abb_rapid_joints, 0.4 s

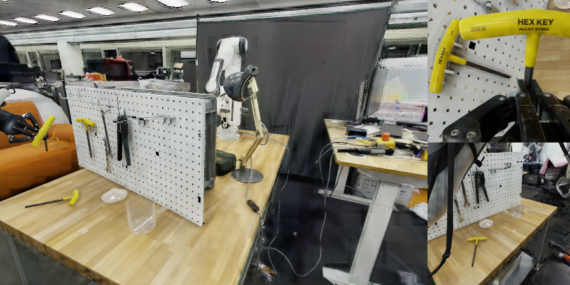R joints 36 46 33 -89 -81 99 6, 504 501 225, 71 -41 -57, -68 -22 -70, 9. Camera 141 -476 473, 83 47 -31, 50 -87 2
MoveAbsJ [35.9,45.8,32.7,-89.2,-80.5,98.7,6.2], vmax, fine, tool0;
g_MoveTo 8.7;

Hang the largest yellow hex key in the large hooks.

MoveAbsJ [40.8,44.4,27.4,-89.1,-96.0,99.2,-25.3], vmax, fine, tool0;
g_MoveTo 0.0;
